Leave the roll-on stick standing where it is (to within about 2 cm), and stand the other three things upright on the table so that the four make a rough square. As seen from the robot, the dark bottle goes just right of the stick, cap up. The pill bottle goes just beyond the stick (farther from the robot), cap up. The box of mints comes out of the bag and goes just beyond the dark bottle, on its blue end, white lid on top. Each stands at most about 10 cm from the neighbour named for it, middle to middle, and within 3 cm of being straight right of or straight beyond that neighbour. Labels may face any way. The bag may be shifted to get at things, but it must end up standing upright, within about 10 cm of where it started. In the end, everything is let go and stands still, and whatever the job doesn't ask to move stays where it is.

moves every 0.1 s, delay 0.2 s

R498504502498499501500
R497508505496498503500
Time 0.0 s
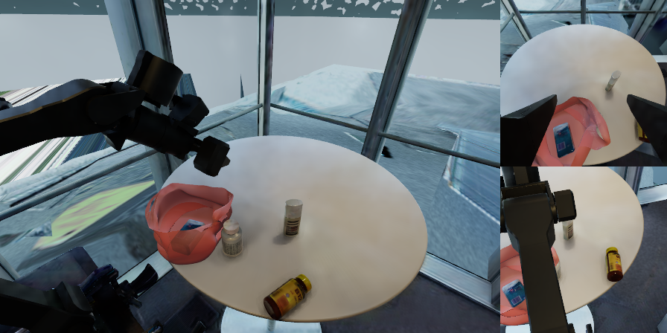C534 R482573368554563555573498431086

R492519509491496507500
R488527512487493510500
R482534513482491512500
R479537513480490513500
R475538511478489513500
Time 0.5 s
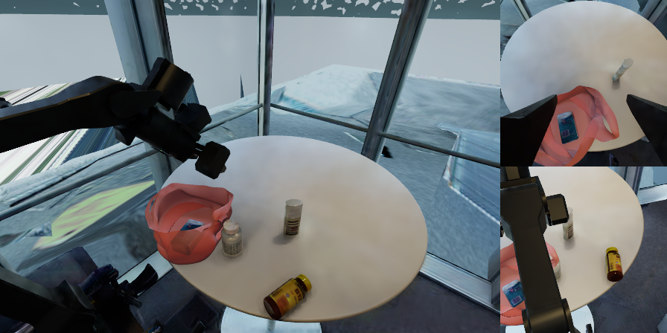C534 R478582371542577548578497437086

R474537508478489513500
R473533505478490512500
R474530503479490512500
R479523501483492509500
R483518499486493507500
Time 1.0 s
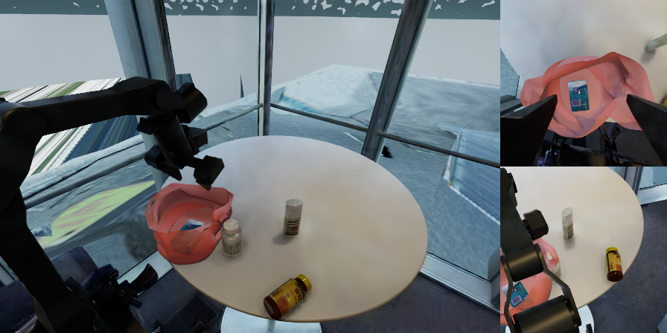C534 R465600374516597520589495454086

R488510499491495505500
R492506500494497503500
R497502501497499501500
hold
hold
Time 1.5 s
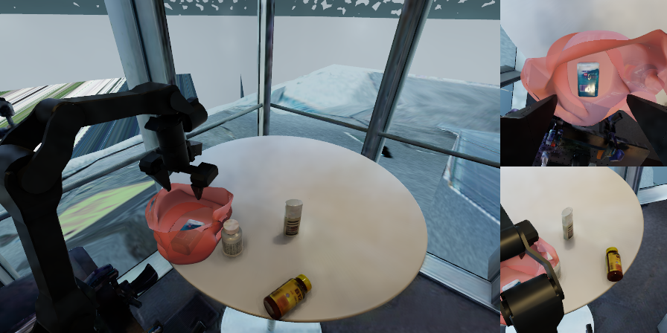C534 R458606373505600503593496463086

hold
hold
R500505501498500501500
R501510501496500501500
R502521502493500502500
R503529503491500503500
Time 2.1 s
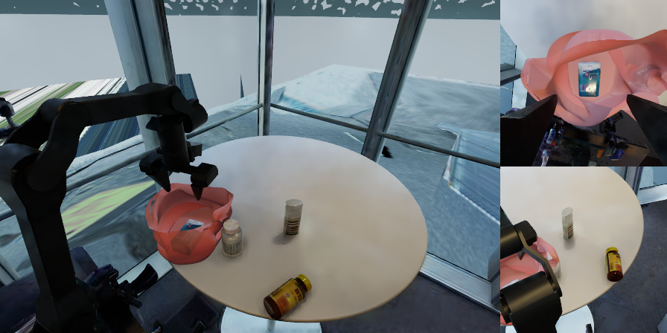C534 R458608374504600500593497463086

R502534504490499504500
R502535504491499504500
R501534503493500503500
R501533501494500502500
R500528500495500502500
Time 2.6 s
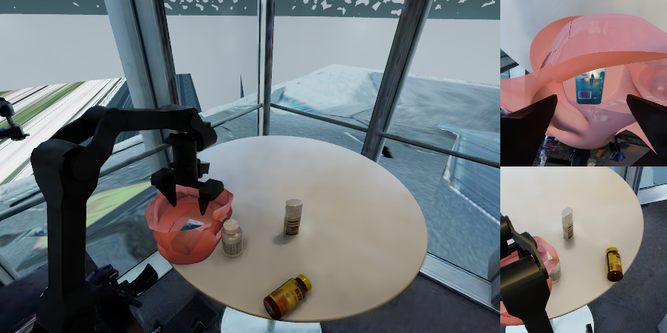C534 R459622375498599485593496464086

R500524500496500502500
R499522500497500501500
R499523499497500501500
R499522499497500501500
R500520499497500501500
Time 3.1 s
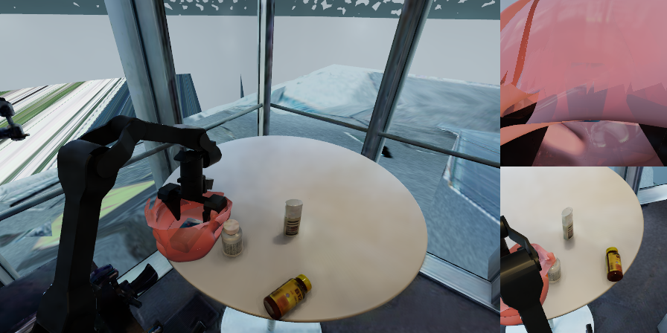C534 R459635375496598478593496465086

R499515498
R499512498
R498508498499500501460
R498506498498500501460
R498505498498499502468
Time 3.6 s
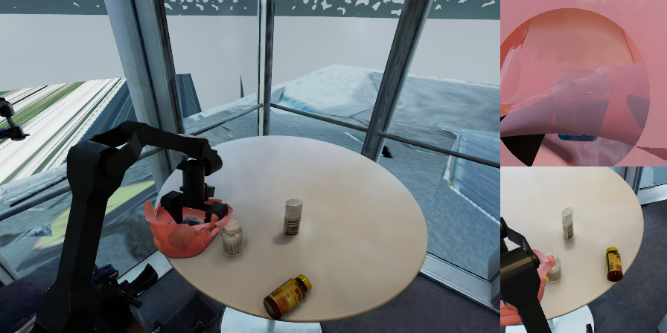C534 R459641375497597477593495464079

R498504498499500502484
R498504498499500501485
R498505498499499501485
R498504498
R498504498
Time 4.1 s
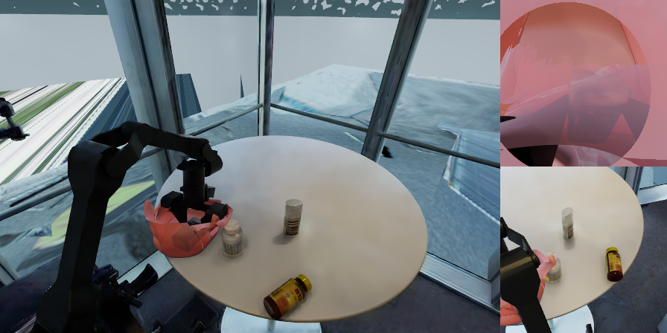C534 R459641375496597476593495464056

R497504498
R498504498
R498504498
R498504498
R498504498
R498504498
R497504498
R497504498
R498499500501500503490
R498494503503500505490
R495488506507500510490
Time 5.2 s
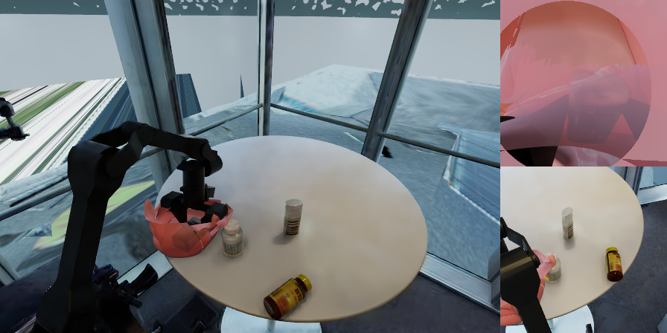C534 R459641375496597476593495464056

R492483509510500513490
R489480510511500514490
R489479512511501512490
R484479514510501510490
R481479516509501507490
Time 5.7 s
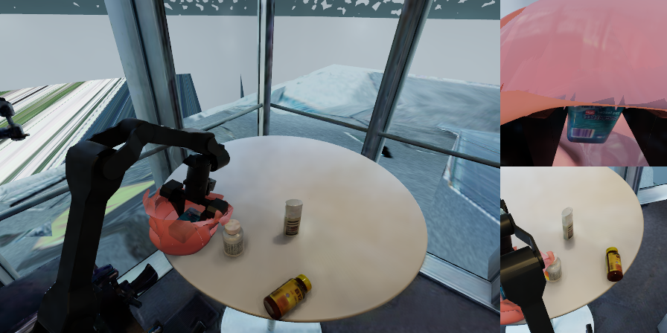C534 R456634379478597490592517464056

R479478516507501503490
R480478515506501499490
R487473510505502495490
R493468506505502493490
R500464502506502491490
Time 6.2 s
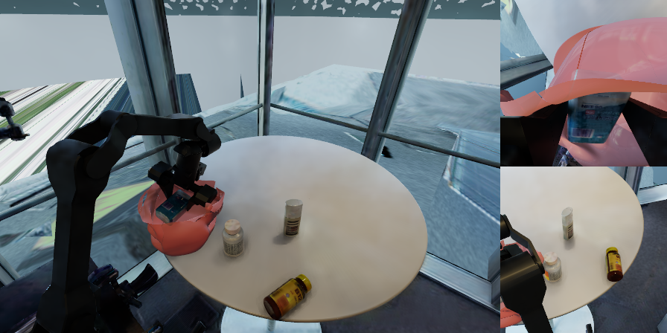C534 R447623386472596503590527466056

R503463500508502489490
R507460497509503487490
R509458495510503486490
R508464495509503487490
R506471495508502490490
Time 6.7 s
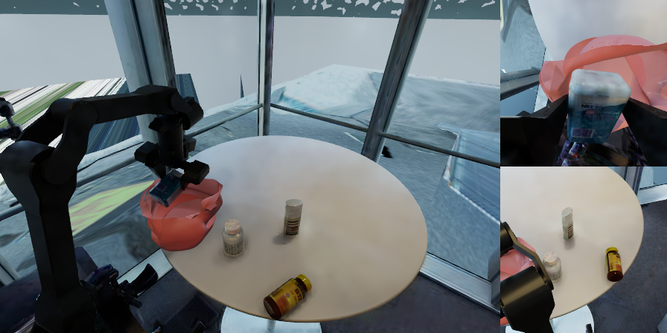C534 R448605386491598516592514465056

R504481497505502493490
R503489498503501496490
R501495499
R500498500
hold
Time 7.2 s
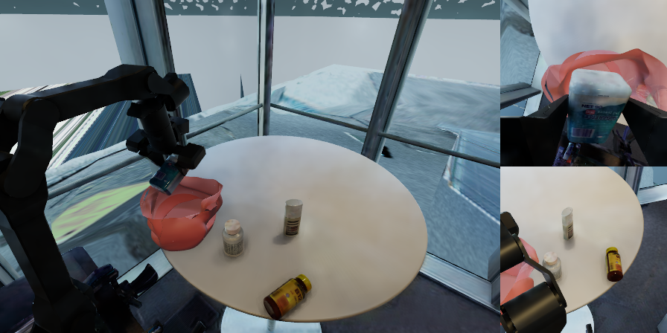C534 R451595385505597525593505463056

hold
R503494501
R506490502
R522486508503502499490
R536486512505503498490
R551488513507504497490
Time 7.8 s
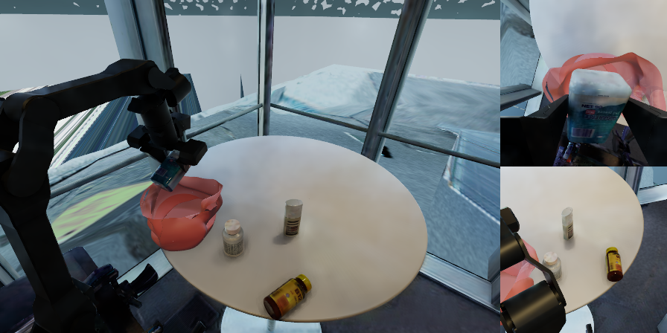C534 R453592385505596526592505462056

R558492513508504497490
R562498511508505496490
R561500510508505494490
R561503509508506493490
R561504508509506492490
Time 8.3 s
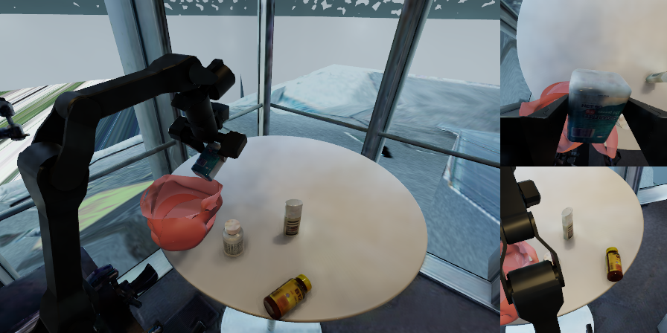C534 R480589392513592537589506456056

R561505507509507490490
R561505506509507490490
R560506504509508489490
R559506502509508489490
R559506500509508488490
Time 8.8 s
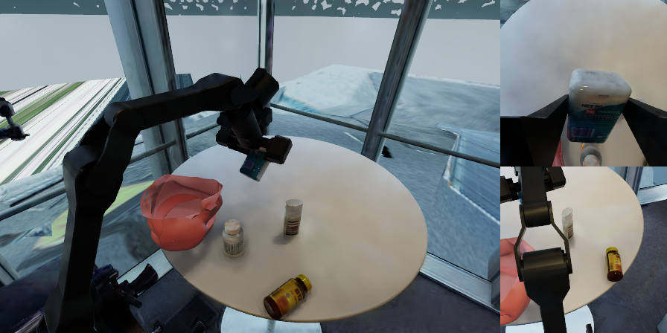C534 R511592396531582548584500446056

R559506498509509487490
R558505495510509486490
R556506493510509486490
R555509489510510486490
R554512487510510486490
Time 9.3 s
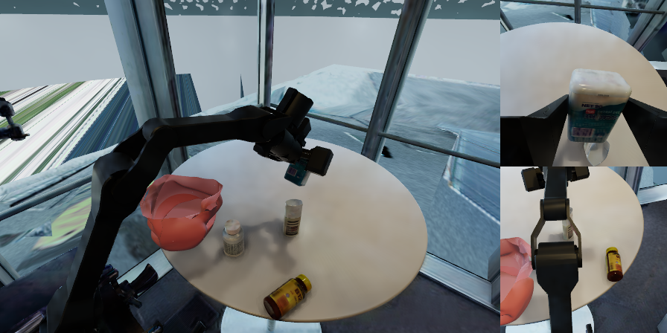C534 R541596396555564554574492434056

R551518485511510486490
R547523484510510485490
R536530485509509487490
R528534486508508489490
R517536488507506491490
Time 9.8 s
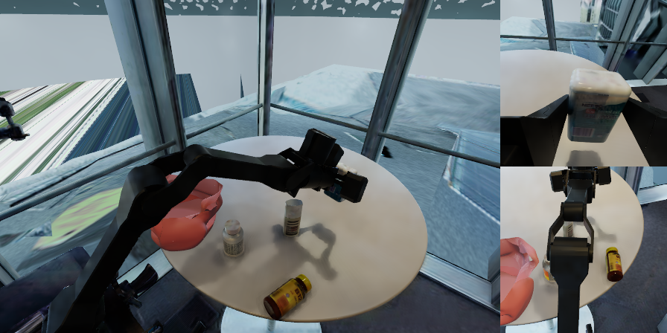C534 R567606389577539551559488420056

R510535490506505492490
R503533493504504494490
R499533495504503496490
R498522497503502497490
R498514497
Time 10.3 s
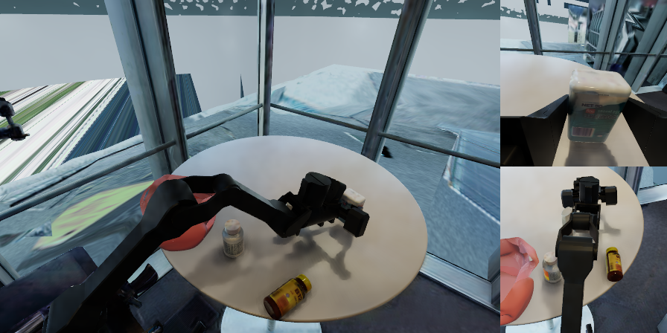C534 R573624385586522547550489414056

R499505499
hold
hold
hold
hold
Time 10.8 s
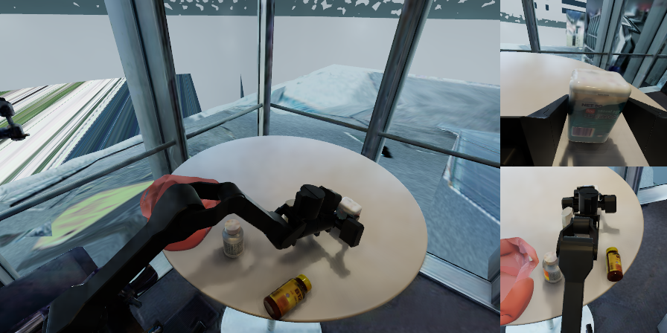C534 R572629384587520546548490413056

R500503501499500500490
R501507500497500499490
R501509500
R501508500
R501503500
R499502501
R500501500500500500518
R500503500499500500518
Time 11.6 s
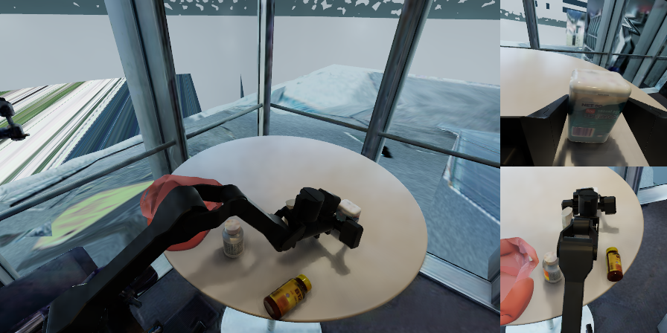C534 R573631384587520546549487414056

R500502500499500500514
hold
hold
hold
hold
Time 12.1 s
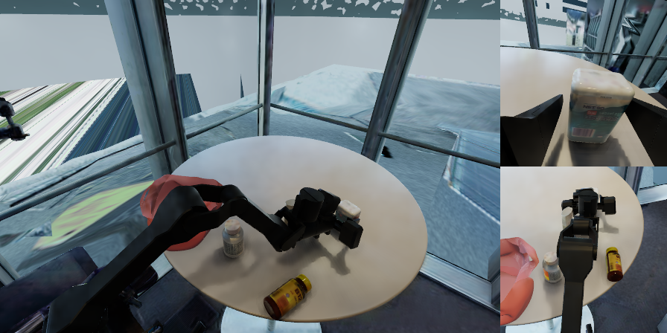C534 R573632384587520546549487414072

hold
R500494500
R500487501
R500470501499499501500
R500455500498499501500
R495449499495496504500
R491452497491494506500
R482466494489492509500
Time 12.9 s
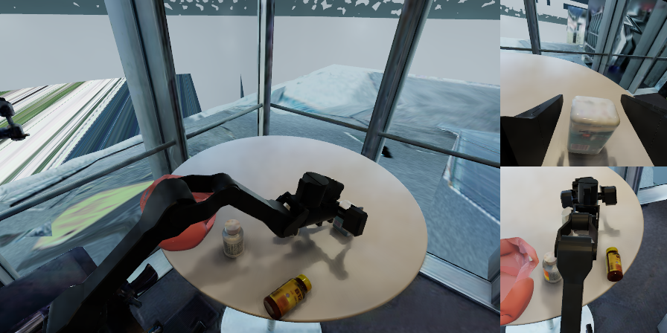C534 R572619384586523546550486415072

R475478493488491510500
R461488489487489511500
R451490485487488512500
R445493482489489511495
R443496482491490510495
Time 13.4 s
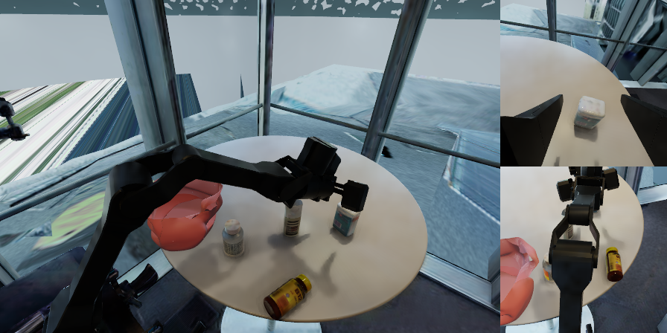C534 R559605380572546552566480427072

R441500481492490510492
R441501480493490510500
R441504480494491509500
R442506480494492509500
R441509481495492509500
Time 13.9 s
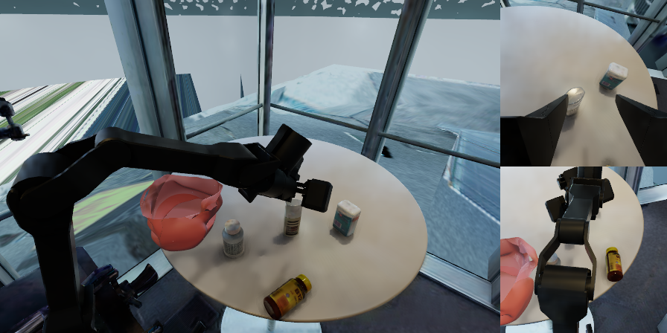C534 R529603370552565556581483443060

R440511481495491509500
R444513482496491508500
R447514484496492508500
R457515488497494507500
R466514491498495506500
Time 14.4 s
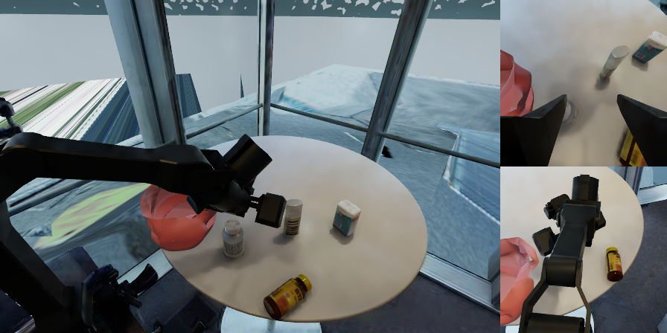C534 R499607360534576556590492457062

R480512497499497503500
R490510501500498502500
R497505502
hold
hold
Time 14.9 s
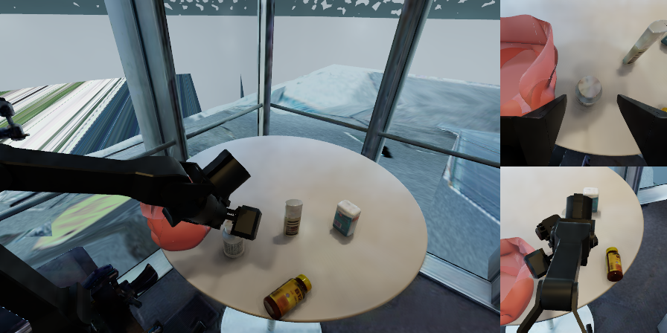C534 R487613357524579556593497463062

hold
R502504503
R503509507
R505518512
R506524515
R506522515
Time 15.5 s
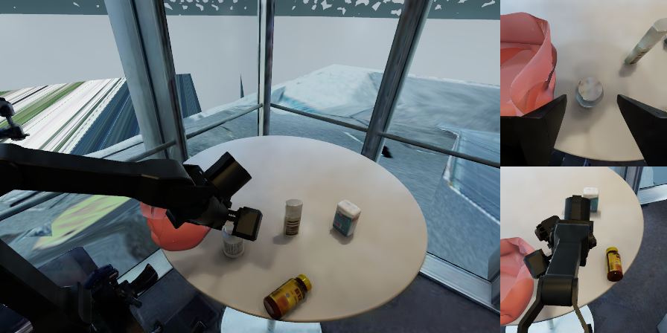C534 R488616359524579556593498463062

R504517512
R503511508
R501508506
R500504503500500500460
R500502501500500500460
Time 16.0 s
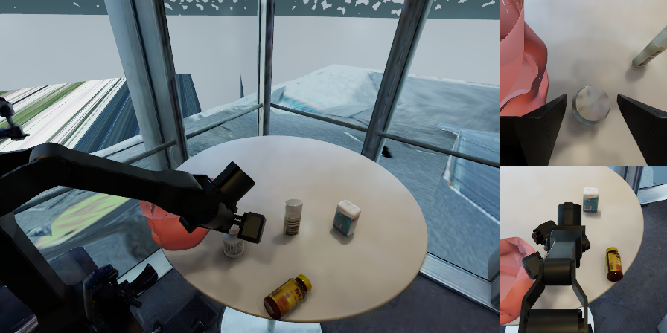C534 R490624365524579556593498463062

R500501500500500500474
R500501499500500500486
R500500500500500500486
R500500500500500500486
hold
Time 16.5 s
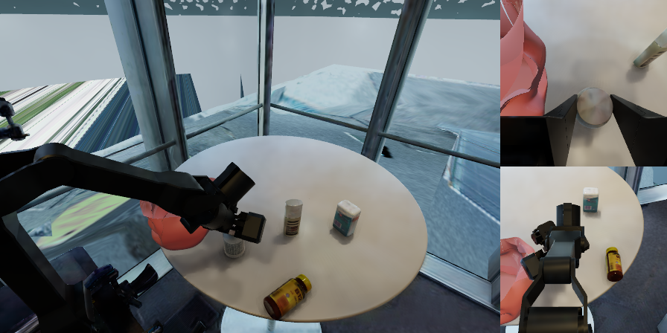C534 R490625366524579556593498463036

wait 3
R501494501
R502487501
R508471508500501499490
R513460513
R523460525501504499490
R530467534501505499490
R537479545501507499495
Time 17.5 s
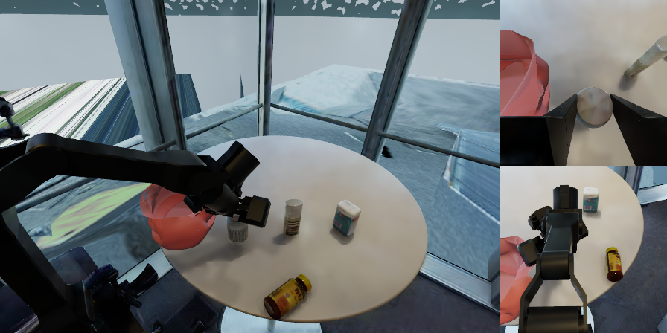C534 R494614370525579556593497462031

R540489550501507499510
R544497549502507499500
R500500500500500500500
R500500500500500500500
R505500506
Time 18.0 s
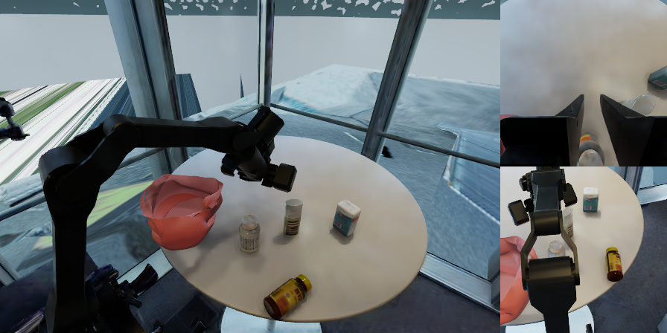C534 R511607389532578554588496452020

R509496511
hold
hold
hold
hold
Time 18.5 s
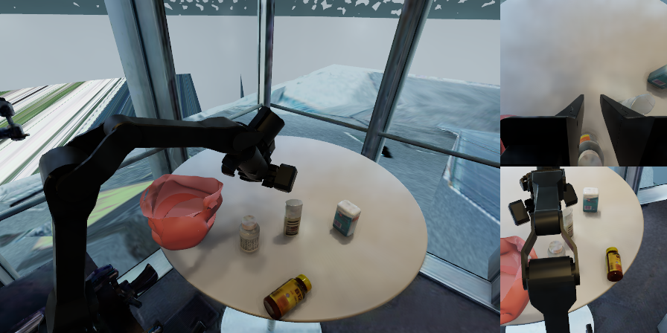C534 R511608390532578553588496452020

R497499495
R493500490
R491499479499498500500
R490499470498497500500
R487500458498495500521
R482502451498494501521
R480505454499495501529
